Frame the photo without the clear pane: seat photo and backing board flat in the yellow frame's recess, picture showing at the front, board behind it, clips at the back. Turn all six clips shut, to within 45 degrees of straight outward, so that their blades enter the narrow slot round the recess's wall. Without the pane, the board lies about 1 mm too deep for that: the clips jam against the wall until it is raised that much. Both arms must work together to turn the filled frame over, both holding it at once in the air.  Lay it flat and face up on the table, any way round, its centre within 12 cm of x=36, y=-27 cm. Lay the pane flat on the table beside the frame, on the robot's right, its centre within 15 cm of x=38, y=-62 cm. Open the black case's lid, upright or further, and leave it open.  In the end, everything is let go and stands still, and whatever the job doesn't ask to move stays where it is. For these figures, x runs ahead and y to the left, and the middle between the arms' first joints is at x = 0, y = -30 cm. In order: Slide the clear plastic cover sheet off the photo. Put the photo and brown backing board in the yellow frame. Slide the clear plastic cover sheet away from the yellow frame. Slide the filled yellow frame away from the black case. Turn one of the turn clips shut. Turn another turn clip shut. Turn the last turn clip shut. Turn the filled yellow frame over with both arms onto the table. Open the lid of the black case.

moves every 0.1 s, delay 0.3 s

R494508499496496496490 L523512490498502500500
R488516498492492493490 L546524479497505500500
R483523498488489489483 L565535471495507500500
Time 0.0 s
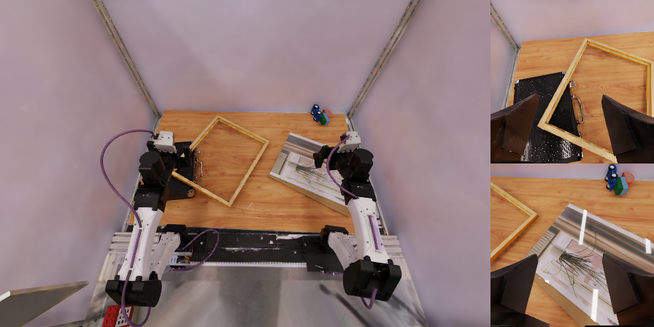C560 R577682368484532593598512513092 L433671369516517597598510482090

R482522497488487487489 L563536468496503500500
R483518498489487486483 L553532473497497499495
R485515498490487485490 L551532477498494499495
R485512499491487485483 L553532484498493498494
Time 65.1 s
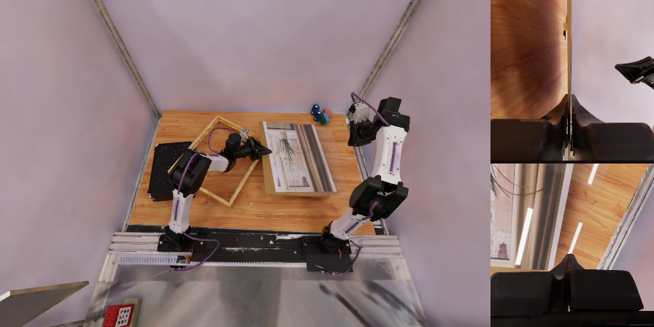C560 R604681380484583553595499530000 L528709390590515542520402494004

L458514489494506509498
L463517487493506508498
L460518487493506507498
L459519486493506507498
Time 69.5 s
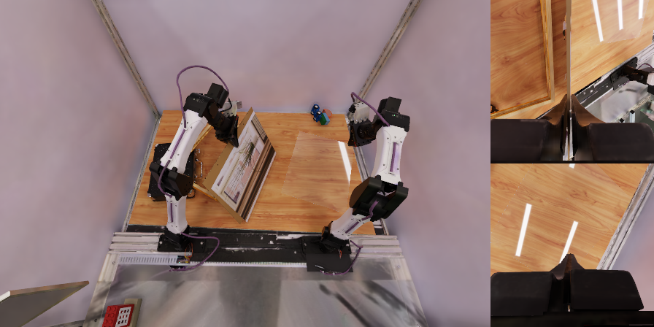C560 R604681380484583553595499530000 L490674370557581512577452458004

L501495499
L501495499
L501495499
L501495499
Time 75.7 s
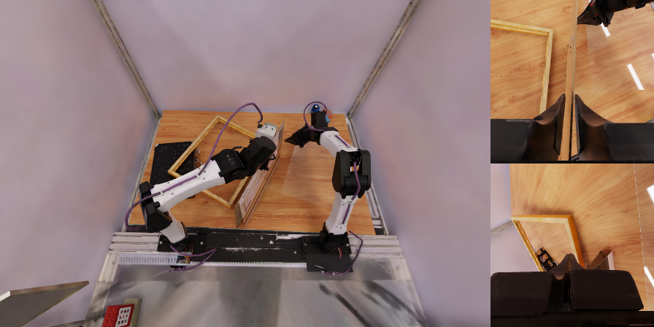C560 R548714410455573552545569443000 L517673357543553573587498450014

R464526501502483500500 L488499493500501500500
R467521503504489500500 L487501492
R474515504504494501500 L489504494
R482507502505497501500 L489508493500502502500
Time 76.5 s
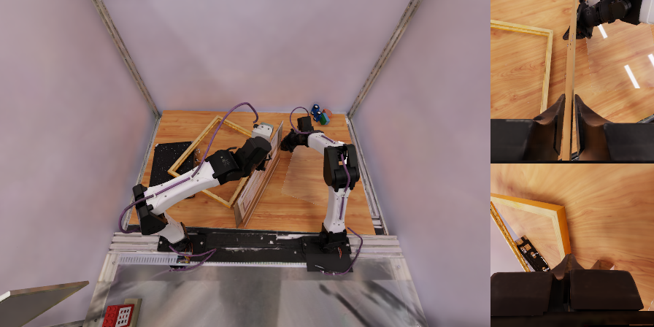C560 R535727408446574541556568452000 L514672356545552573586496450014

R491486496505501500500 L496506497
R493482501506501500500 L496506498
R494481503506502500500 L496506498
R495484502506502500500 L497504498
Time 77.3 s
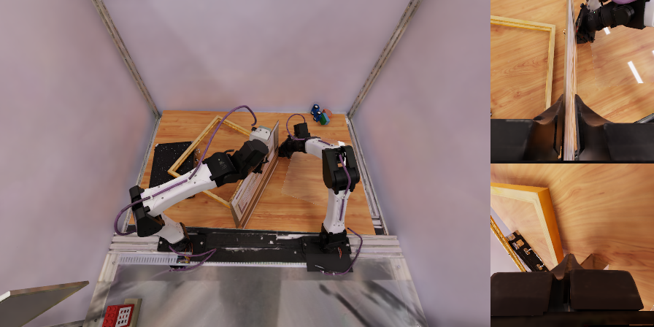C560 R532730402445574538556567452000 L512673354544553572586499448014

R495487500504501500500 L502499501
R496488502503501500500 L502499501
R497488503503501500500
R497488503503501500500
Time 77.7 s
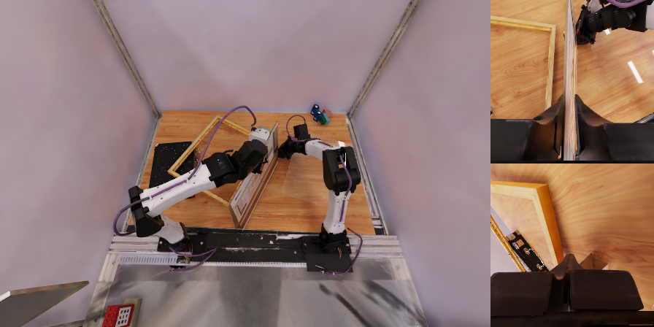C560 R531730400445574539556567452000 L511673354545553572586499448014

R497488503503501500500
R497489503
R498492502
R499496502
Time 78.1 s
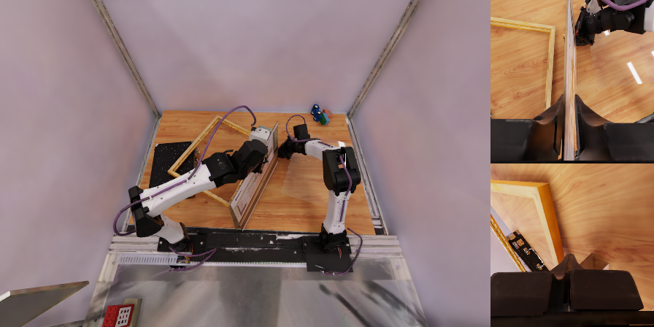C560 R531730400445574540556567452000 L512673354545552572586498448014

hold
hold
hold
hold
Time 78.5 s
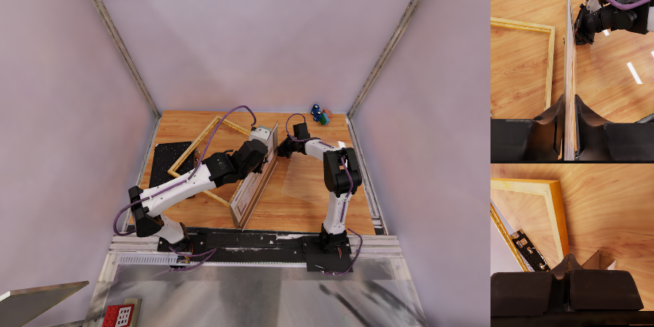C560 R530727401445573542556569453000 L512673354545552572585498448014

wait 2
R504501509 L504501497501500502500
R508501516 L508500495502499504500
R512501524 L508500495502499504487
R514504527 L506500498501499504487
R516507523507493501500 L499499502501498503492
R514505518515486503500 L495499504501497503500
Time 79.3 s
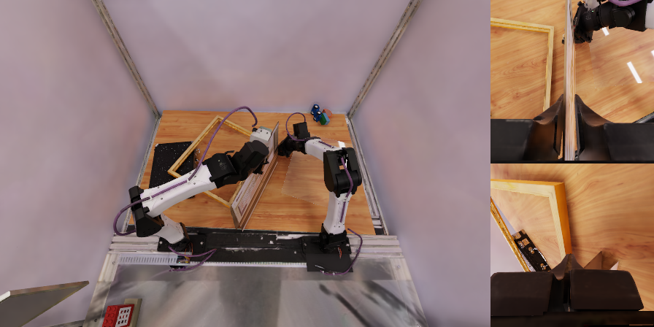C560 R530725403445572543555570454000 L513673353546552572585499447011

R511500514524480504500 L495498504501497503500
R508495516531476505500 L495499504501497503500
R509495512535475504500 L495483504501497504498
R509496510536475503500 L495468503502498504498
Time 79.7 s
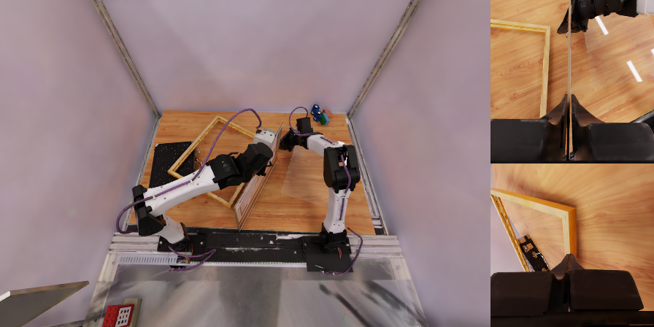C560 R534724411443567548556574463000 L515673352546552572584499446004

R511495507538476501500 L494454503503499504498
R511493506539476500500 L494445502504501503498
R513492503541477499500 L491445505506503507498
R514493501541477498500 L488450508508504512498
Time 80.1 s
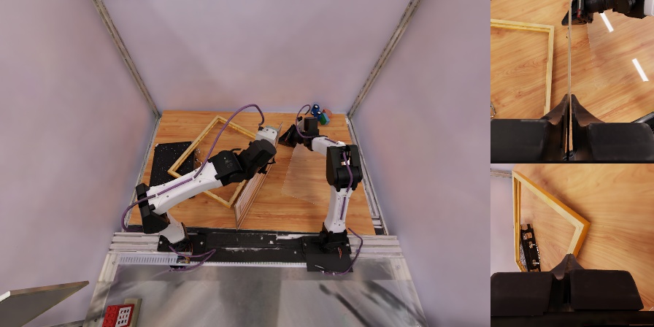C560 R537720415432549554558582498000 L515670353543555572585503448004

R515495498541478496500 L484467512509505517498
R515495496541479495500 L481480513509506520498
R516496492542480494500 L479493515509506521498
R516498490542481493500 L479496517510506520498
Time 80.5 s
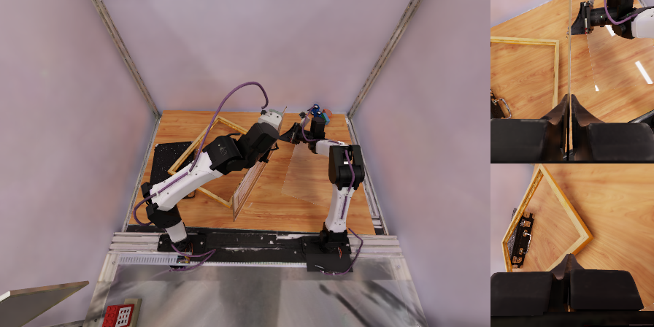C560 R540716416423532555556576533000 L515654355543552574584507446004

R517500488542482492500 L481498519511506518498
R518501487542482491500 L483500520512507518498
R518502485542483491500 L484501520513507517498
R518502483541483490500 L483494521515507513498
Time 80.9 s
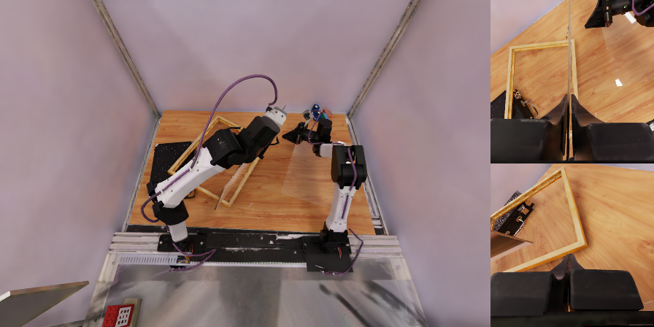C560 R544713415416516551551554567000 L510651358538555575577526442004

R514506486530488492500 L482488521517507510498
R509509490518491495500 L482486522518507509498
R504511494509495497500 L483493523518507510498
R503514496503497499500 L485500523518507511498
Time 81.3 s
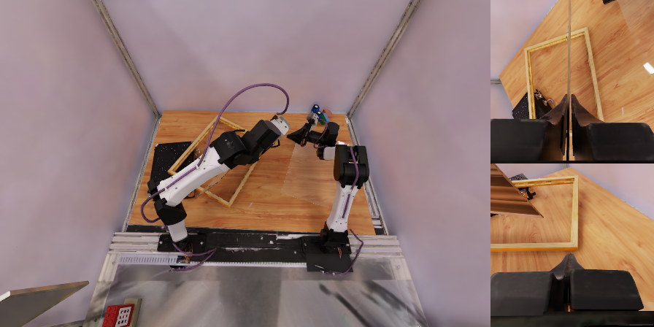C560 R550710412409503542542514590000 L505661364530560574562547437004

R504516497 L486511523517507511498
R504518497 L488515523517507510498
R504517497496499500500 L489516522517506508498
R504511498497500500500 L491514522517506506498
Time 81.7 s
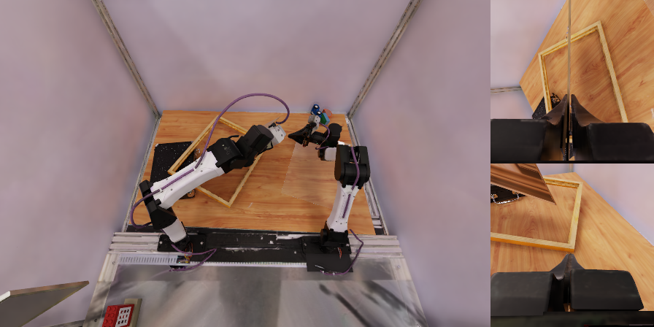C560 R550708411407500538538500593000 L500665368527558577550559437004

R503503500 L495498517516504501498
L498483514514503497498
L501471510513501494498
L500469507511500493498
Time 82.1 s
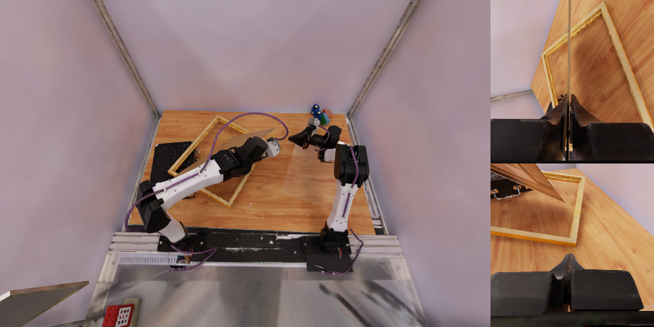C560 R551712410407501536536501593000 L495682373523558578533571438004

L497474505509500494498
L495477504508499495498
L495480503507499496498
L497486503505499497498
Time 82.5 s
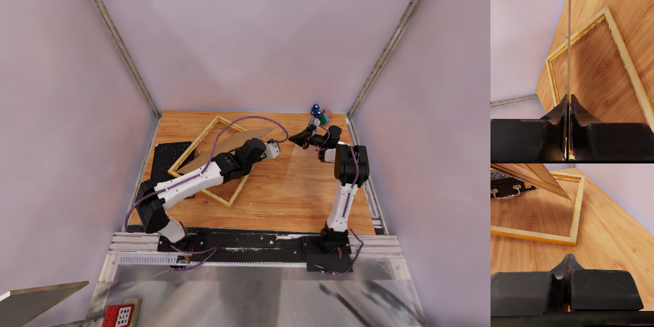C560 R551712410407501536536501593000 L496682375525554580532573440004

L499495503503499499498
L501503502
R500498500 L501506501
R500498500 L502505500
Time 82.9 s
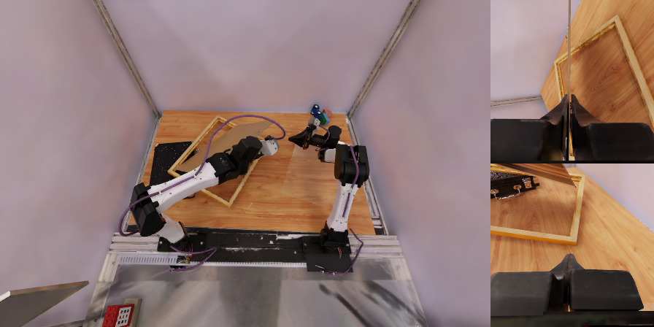C560 R551713410407501536536503593000 L494675376527547584536576446004

R500498500 L502503500
L502503500
L502503500
L502503500
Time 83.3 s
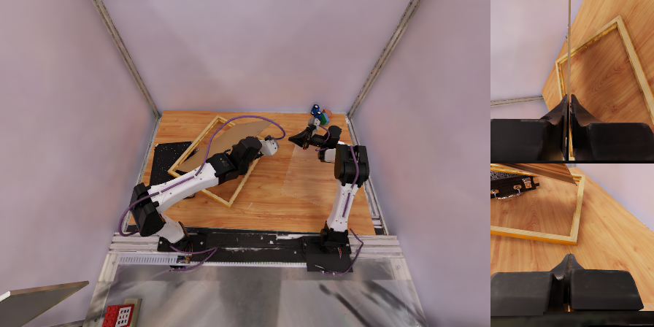C560 R551713410407501536536503593000 L494676376527546584536577447004

L502503500
L502503500
L502503500
L502502500
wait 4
L498501501
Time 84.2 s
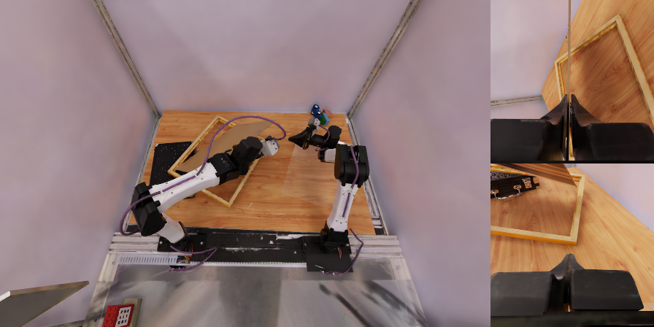C560 R551713410407501536536503593000 L495677377527547584535577446004

L497503503499499500498
L496504504
L495506506499498500498
L495509505
L497511503
L498512501
L499513501
L499511501
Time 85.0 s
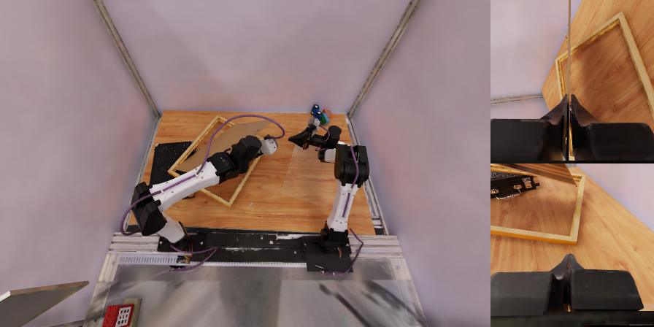C560 R551713410407501536536503593000 L493677378525547584536577447004

L499509501
L499507501
L500505501
L500503501
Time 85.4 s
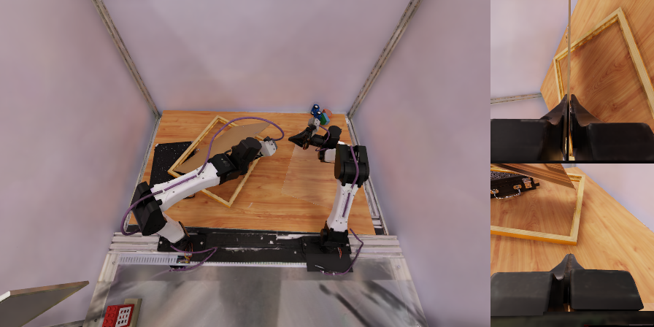C560 R551713410407501536536502593000 L493680378524548584535577446004

hold
L499502501
L499502500
L499502500
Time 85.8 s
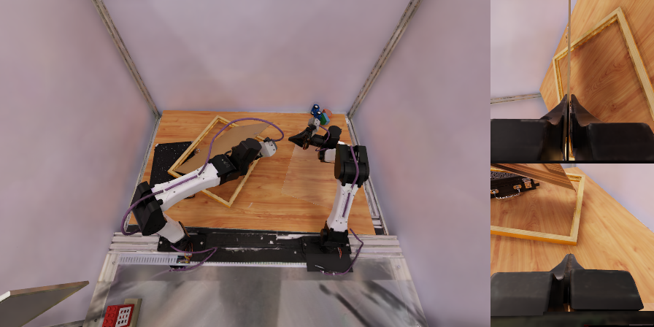C560 R551713410407501536536502593000 L493681378524548584535577446004

hold
hold
L501498499
L501498499
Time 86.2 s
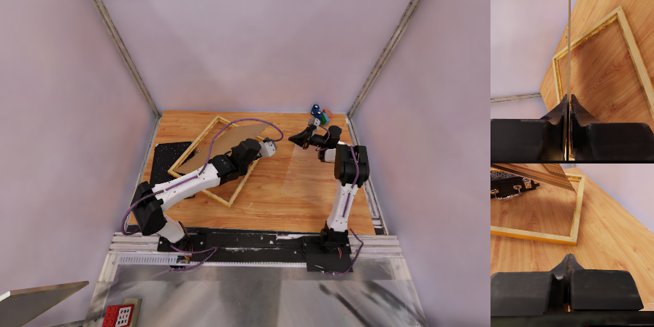C560 R551712410407501536536502593000 L492682378524548584535577446004

L501498500
L501498500
L501498500
L500497499
L499497499
L498497499
L498498499
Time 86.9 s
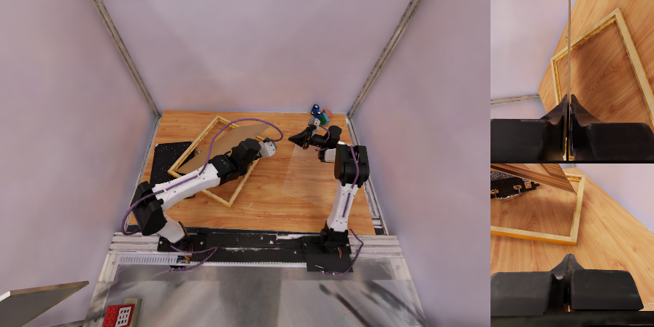C560 R551712410407501536536502593000 L493682378525548584536576446004

L498498499
L498499499
hold
hold
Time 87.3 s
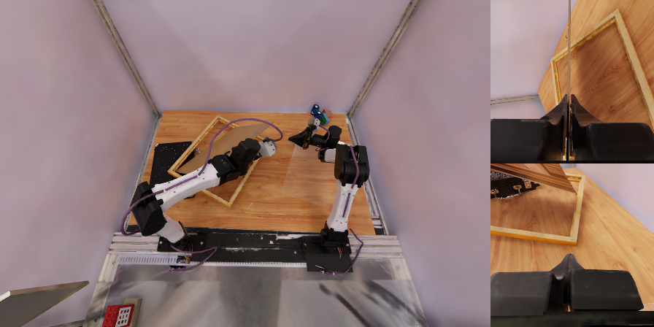C560 R551712410407501536536502593000 L493682378526548584536576446004

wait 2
L497499505500497501498
L496497510499495501498
L495498515500493501498
L494499520501491501498
L495502523502491501498
L496506523502491502498
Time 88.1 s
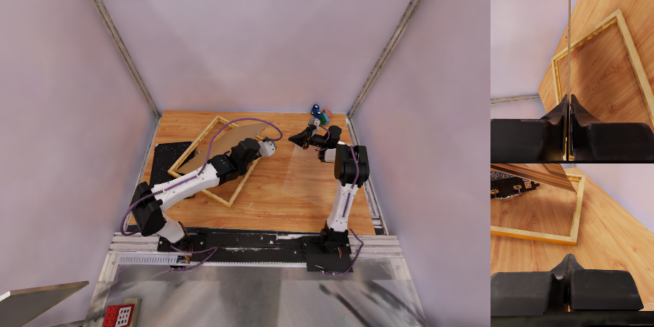C560 R551712410407501536536502593000 L492681379525548584537576446004

L495505524503490502498
L495503525504489502498
L496502525505489502498
L497504524505490503498
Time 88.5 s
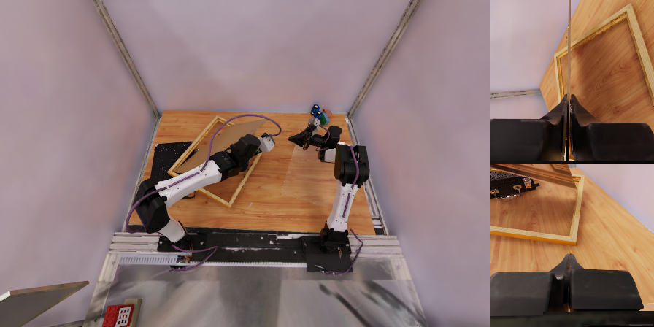C560 R551712410407501536536502593000 L490683383519548586539576449004

L499507520506491504498
L501511517506492505498
L503514513506494507498
L505517510506495508498
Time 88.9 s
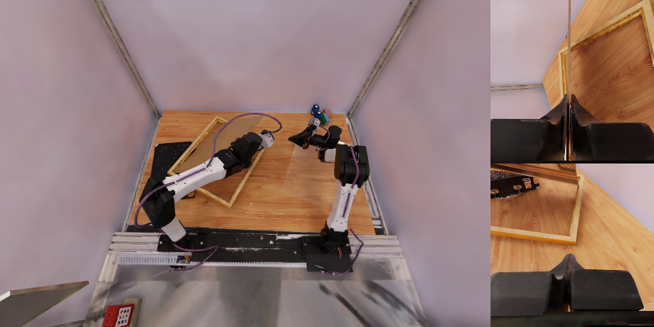C560 R551712410407501536536502593000 L489685388511545588541579454004

L506519507506496509498
L507522504505497510498
L509523500504499511498
L510524498504500511498
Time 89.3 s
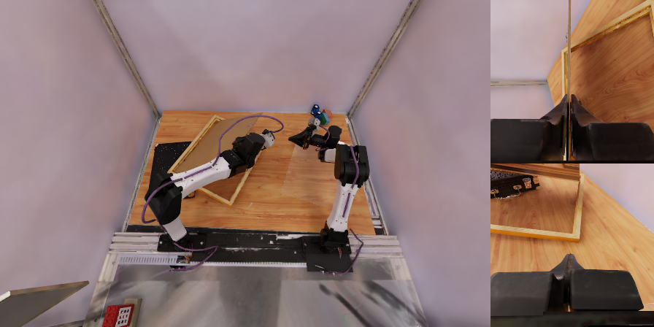C560 R551712410407501536536502593000 L488687391504541591541583461004

L510525498504500511498
L509525498504500510498
L509525498504500510498
L509525498503501510498
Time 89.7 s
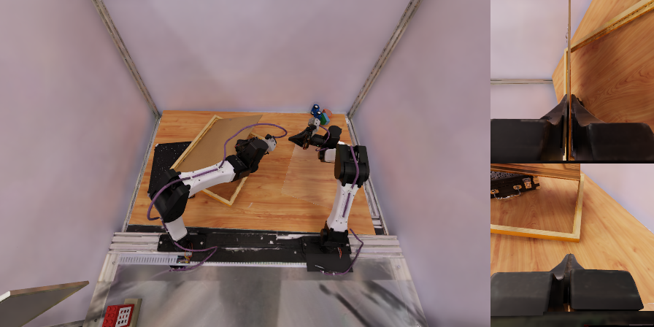C560 R551712410407501536536502593000 L490692391500537593535587465004

L509525498503501510498
L508526498503501510498
L508527497503501510498
L508527497503501510498
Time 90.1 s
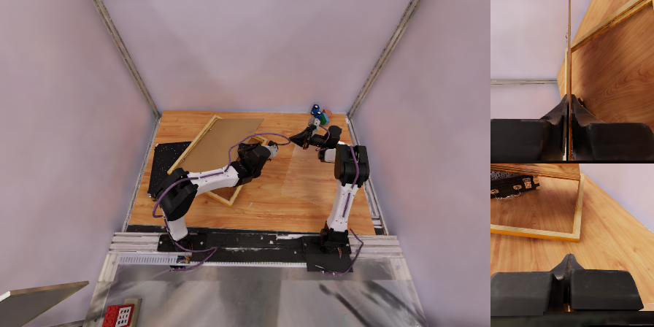C560 R551712410407501536536502593000 L491696390498533594529591469004

L506522498502500508498
L506521499502500507498
L505519499502500507498
L505520498502501507498
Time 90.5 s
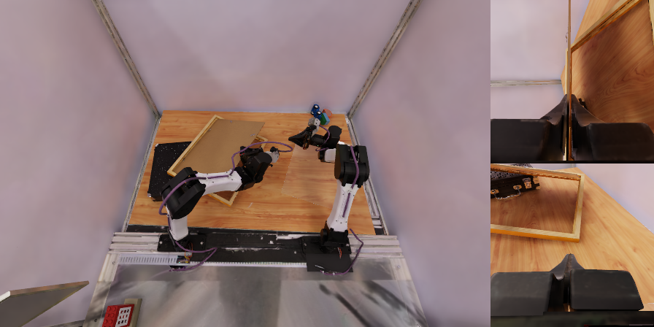C560 R551712410407501536536502593000 L492701389497530595522593472004

L505520498500501507498
L505520498500501507498
L505520498500501506498
L505521497500501507498
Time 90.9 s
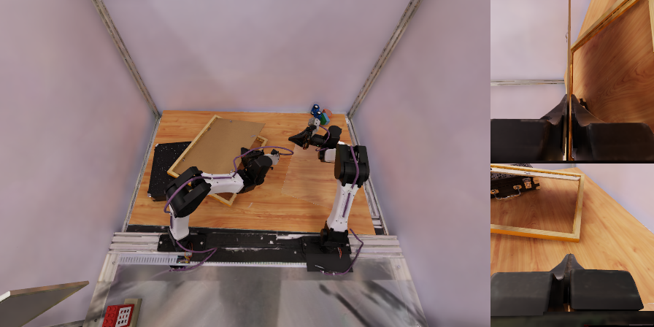C560 R551712410407501536536502593000 L492704389495526596519595475004

L505523497500501507498
L505520497500501506498
L504517498499501505498
L503515498499501504498
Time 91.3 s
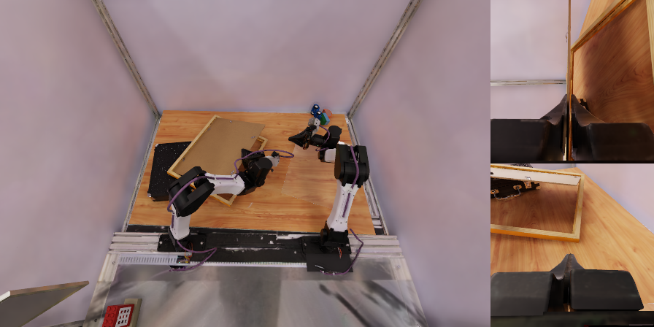C560 R551712410407501536536502593000 L493705389495525597516596476004

L503514498499501504498
L503514498498501504498
L503515498498501504498
L503514498498501504498
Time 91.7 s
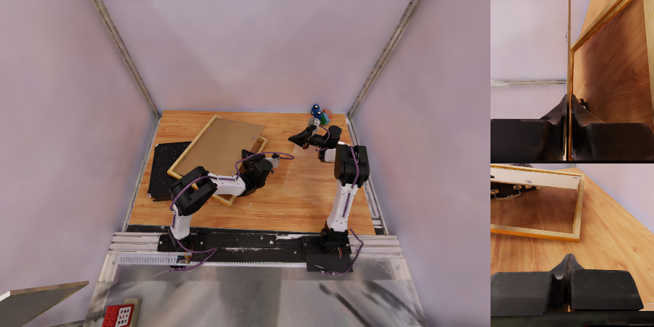C560 R551712410407501536536502593000 L493706389494523597515596478004

L502511499498501503498
L501505499
hold
hold
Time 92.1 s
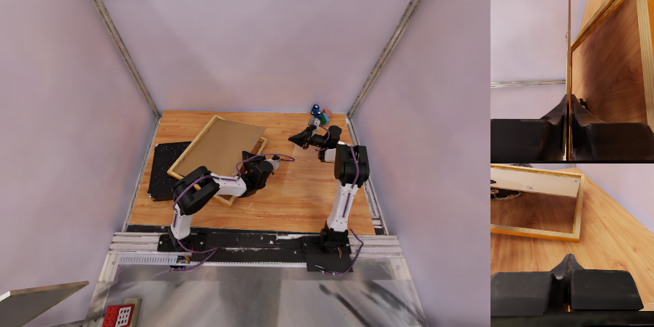C560 R551712410407501536536502593000 L493709388494524597512596477004

L500499501
L500497501
L500497504499499500498
L499497507500498500498
L499497509
L499498510500497500498
L500498509
L500498509
L499498508
L498498508
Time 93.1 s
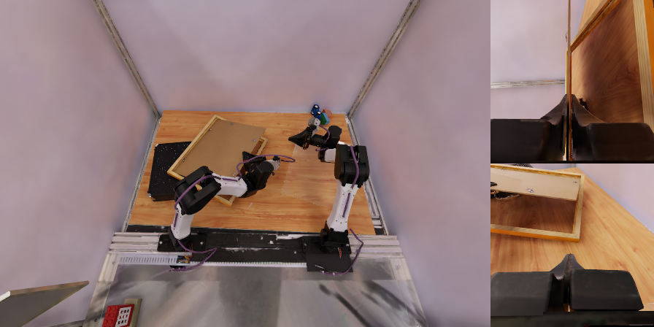C560 R551712410407501536536502593000 L494710389493524597511597477004

L498498507
L498497507
L498497507
L498497507
L498497507
L499498507
L499498505
L500499503
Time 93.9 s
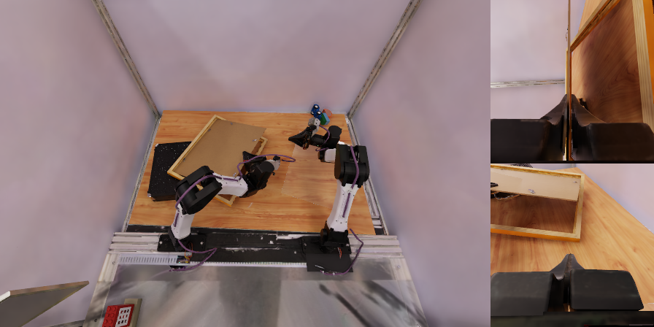C560 R551712410407501536536502593000 L494710389493524597511597477004

hold
hold
hold
L500499501499501500523
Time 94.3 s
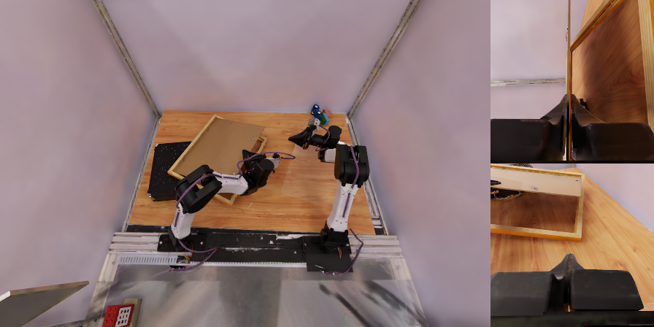C560 R551712410407501536536502593000 L493709391491524597512597477004

L500498502499501500523
L498499503498500496540
L497499503497500491524
L495503504494499484531
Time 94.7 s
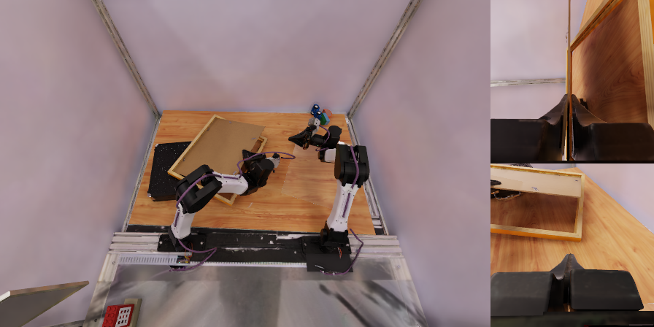C560 R551712410407501536536502593000 L493710391491525597511597477014

L493505503493499478517
L492505503491498472519
L493503502491498469509
L496504501491498467510
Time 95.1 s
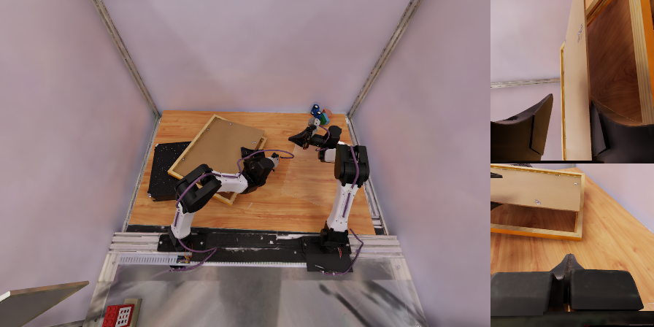C560 R551712410407501536536502593000 L492713391491530595515595471053

L498506500491499468505
L501509498492499471500
L502511497493500475500
L502511496494500478500
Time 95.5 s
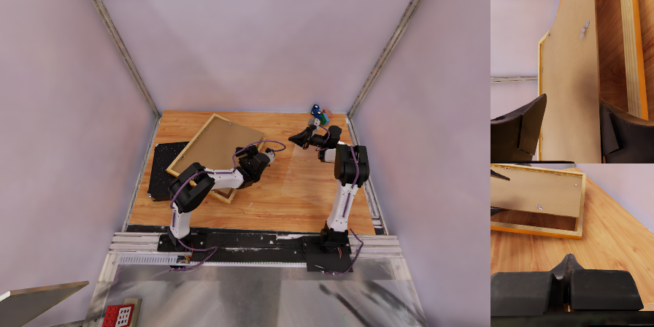C560 R551712410407501536536502593000 L489718392496541591536585463068

L502511495494500480500
L502509494494500480500
L503506494495500480500
L503503493494500479500
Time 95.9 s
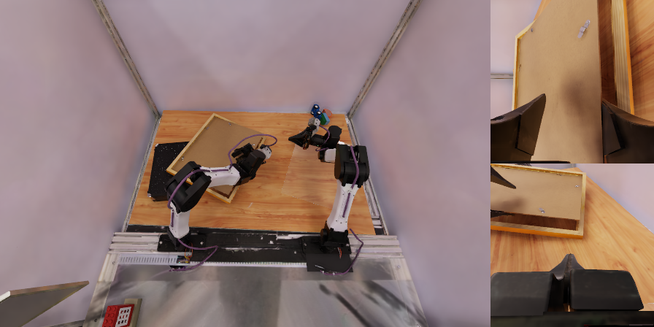C560 R551712410407501536536502593000 L490723393503549587553573457069

L504500493494500478500
L504498494494499477500
L504499493493499476500
L505499493493499476500
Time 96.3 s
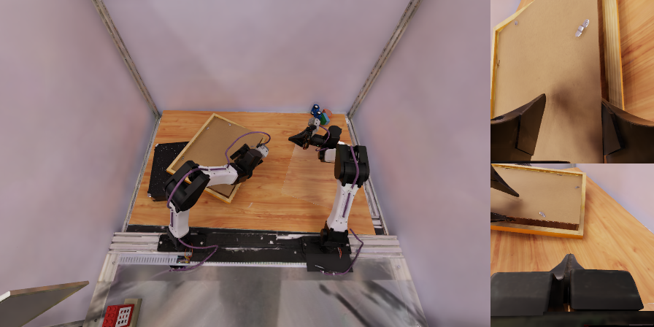C560 R551712410407501536536502593000 L490728392509554584563562453069

L505498493492499475500
L505499492493499477500
L505502490493499480500
L507504488493500484500
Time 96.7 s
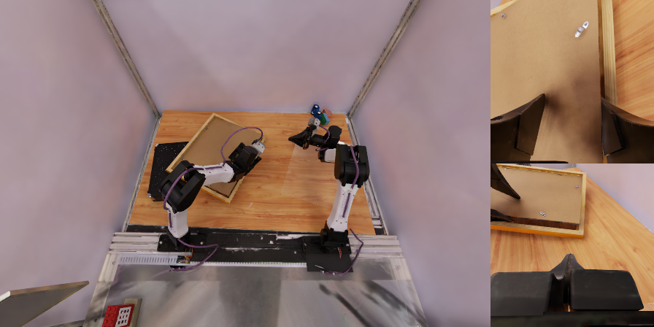C560 R551712410407501536536502593000 L491728392516557581573548451070

L508503489495500487500
L508500489496500490500
L509499489496501491500
L509499489497501491500
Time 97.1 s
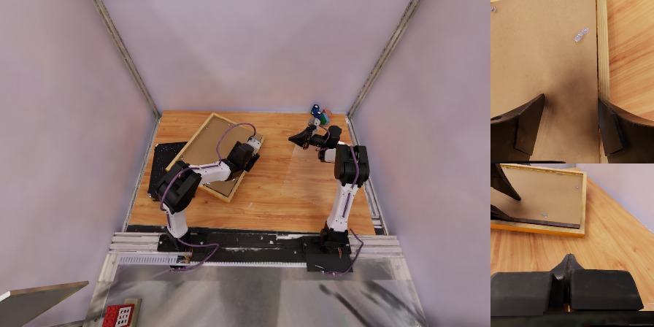C560 R551712410407501536536502593000 L492728392522558578580536451072

L509499489497501491500
L509499489497501491500
L509499489497501491500
L509499489497501491500
